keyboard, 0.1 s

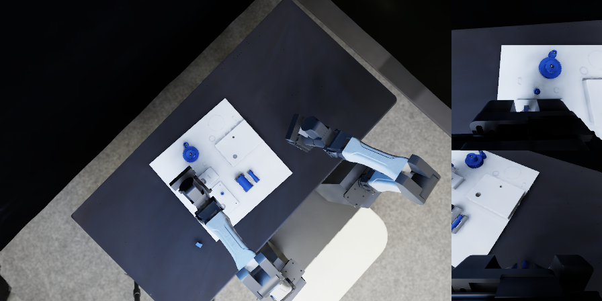R 272 1393 162, -52 83 20, 36 0 93, 36. L -105 1395 -26, -35 85 40, 74 0 67, 8. Camera 1428, 0 100 8, 100 0 0

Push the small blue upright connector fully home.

R> x1 L> x1
